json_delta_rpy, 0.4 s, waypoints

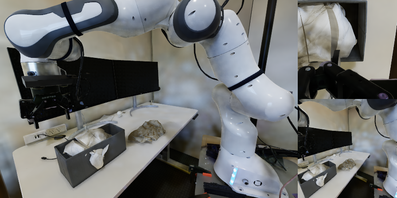R 621 329 257, 0 0 -100, 18 98 0, 88. Camera 121 523 430, 44 -87 -22, -89 -45 -3

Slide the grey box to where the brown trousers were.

{"done": true}
